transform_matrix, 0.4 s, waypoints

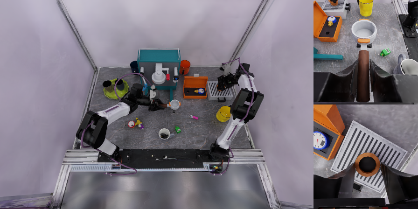R 475 -431 88, 55 31 -78, 51 -86 2, 58. L 269 2 165, 1 -97 -24, -100 -1 1, 22. Camera -171 29 951, 50 1 -87, 0 -100 -1
right matrix: 0.661 0.511 0.550 0.475 0.411 -0.859 0.305 -0.431 0.628 0.024 -0.778 0.088; gripper: 0.058
left matrix: 0.011 -1.000 0.011 0.269 -0.243 -0.013 -0.970 0.002 0.970 0.008 -0.244 0.165; gripper: 0.022

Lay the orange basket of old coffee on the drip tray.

right matrix: 0.660 0.514 0.548 0.474 0.411 -0.858 0.309 -0.430 0.629 0.021 -0.777 0.081; gripper: 0.018
left matrix: 0.016 -1.000 0.007 0.268 -0.244 -0.011 -0.970 0.002 0.970 0.014 -0.244 0.165; gripper: 0.000
